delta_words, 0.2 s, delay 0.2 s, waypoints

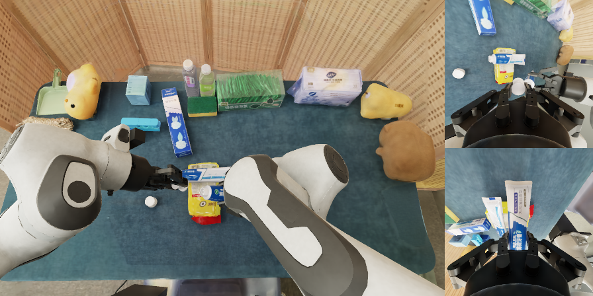R 8 660 119, -56 83 -1, 2 0 -100, 38. L -107 599 134, 60 80 0, 79 -60 10, 28. Camera 831, 1 93 35, 100 -1 0

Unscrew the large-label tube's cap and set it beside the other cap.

R left 40 down 25 away 5 cw 1 tipright 15 close 38 L left 90 down 50 away 40 tipaway 2 cw 3 tipleft 18 close 28
